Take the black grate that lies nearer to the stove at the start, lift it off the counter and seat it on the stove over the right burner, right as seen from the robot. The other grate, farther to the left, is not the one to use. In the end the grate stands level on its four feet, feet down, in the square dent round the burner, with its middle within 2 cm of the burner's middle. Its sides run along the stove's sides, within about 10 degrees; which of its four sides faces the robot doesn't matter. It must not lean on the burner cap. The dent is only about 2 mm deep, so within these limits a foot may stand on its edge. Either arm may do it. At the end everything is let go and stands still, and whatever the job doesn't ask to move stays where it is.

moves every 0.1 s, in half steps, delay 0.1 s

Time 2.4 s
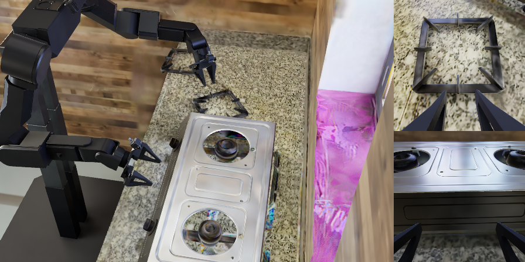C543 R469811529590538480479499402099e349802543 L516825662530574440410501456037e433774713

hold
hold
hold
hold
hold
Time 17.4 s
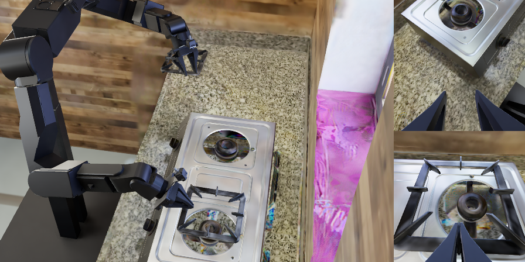C543 R499795480581557485484498401003e386790502 L498779620532576444413501452037e446761715

R488512468
R488510468
R488510466
R488506470
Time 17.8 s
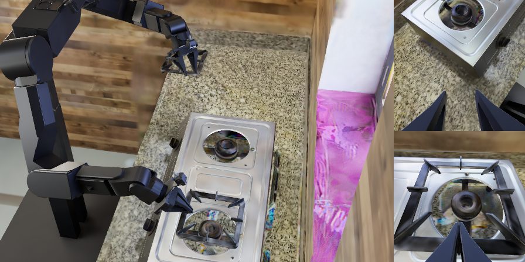C543 R498796477580558484483497402003e386789501 L498779620532576444413501451037e446761715

R490504477
R491502483
R491502483
R491502485
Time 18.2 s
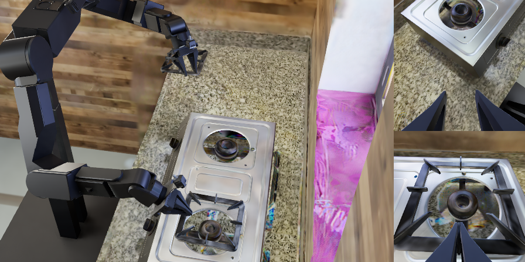C543 R498796475580558484482497402003e385789500 L498779620532576444413501451037e446761715

R495504493
R496506499
R496506499
R498504500
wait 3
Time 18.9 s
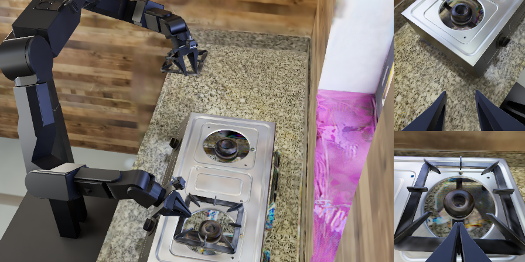C543 R497796474580558483481497402003e385788500 L498779620532576444413501451037e446761715

hold
hold
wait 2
R502512498502498498497
R501522496503496495497
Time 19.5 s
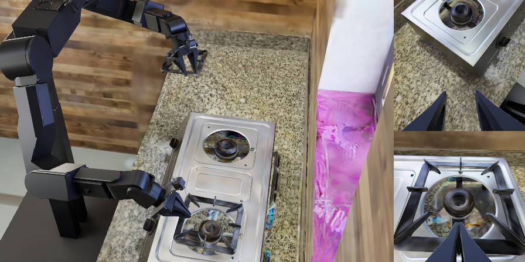C543 R497797474580558484482497402003e384788500 L498779620532576444413501451037e446761715

R499530494506496499497
R499526494
R499518494502500500497
R502514498
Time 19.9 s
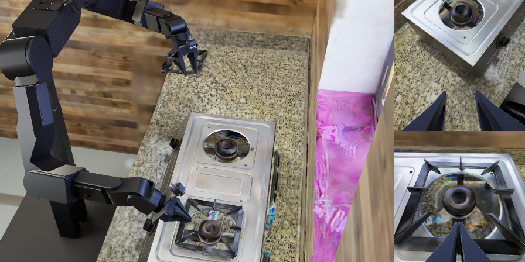C543 R497801473581557487484500401003e384788499 L498779620532576444413501451037e446761715

R500516500
R500518500
R500516502
R501512504
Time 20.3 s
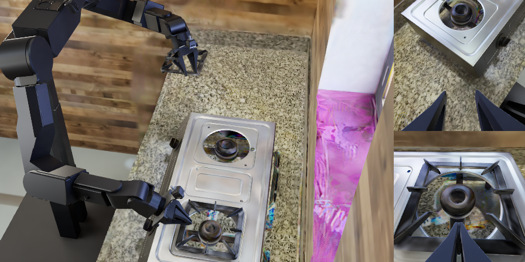C543 R497803473582555487484501401003e383788499 L498779620532576444413501451037e446761715

R499510506
R499510506
R501508506
R501506506
R501506506
R501506506
R501506504
R501506504
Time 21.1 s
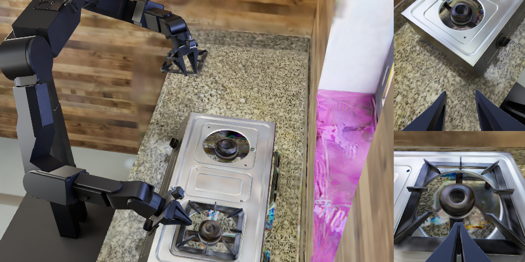C543 R497803472582555487484500401003e383788499 L498779620532576444413501451037e446761715

R501504504
R501504504
R501504504
R501504504
R501504504
R501504504
R501502504
hold
R500502502502500500516
R500502502502500500516
R500500502500500500513
hold
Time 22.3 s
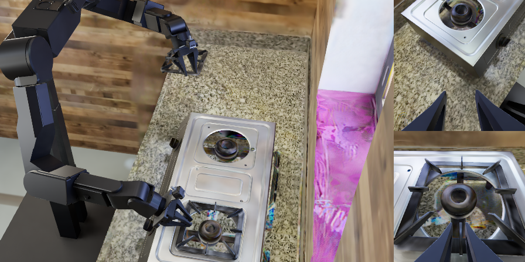C543 R498804473582555487484500401017e384788500 L498779620532576444413501451037e446761715

R499498496
R499498496
R499498496
R486486499500500500517
R473474499500500500517
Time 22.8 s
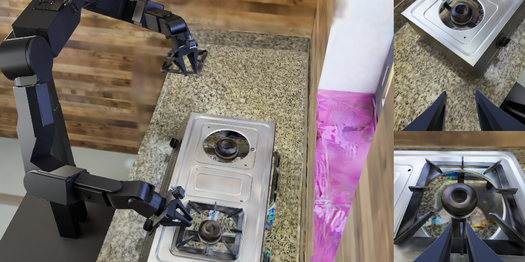C543 R497804474582556487485500401021e383789500 L498779620532576444413501451037e446761715

R456456504500500498510
R443446500
R441436501
R443434500
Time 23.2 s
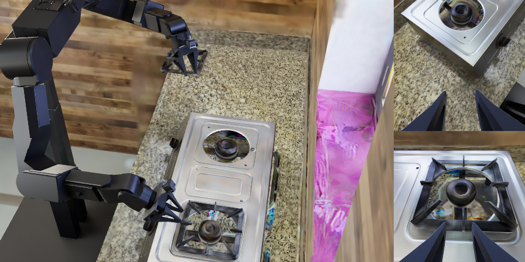C543 R489797475581557488485501401034e377789500 L498779620532576444413501451037e446761715

R447438502
R449446501
R469464500
R487482498
